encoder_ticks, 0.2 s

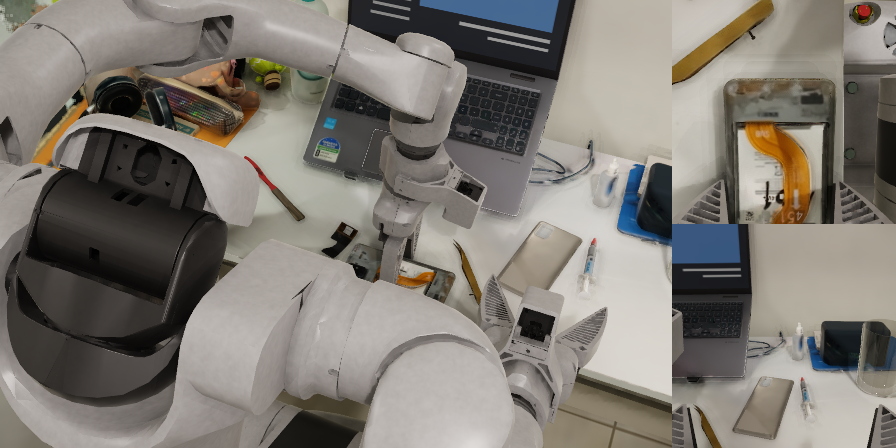R joints -142 3 8 -166 4 -24 8, 360 -248 184, 94 3 -35, 2 -100 -1, 119. L joints -18 4 106 -80 -40 70 -49, 471 -31 25, 0 6 -100, -100 2 0, 68. Camera -361 -288 1009, 64 27 -72, 39 -92 0
429,2086,2138,161,2097,1775,2133,119,1838,2098,3256,1142,1589,2841,1493,68

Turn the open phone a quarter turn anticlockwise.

429,2086,2138,161,2097,1775,2133,119,1840,2090,3266,1155,1576,2831,1509,27
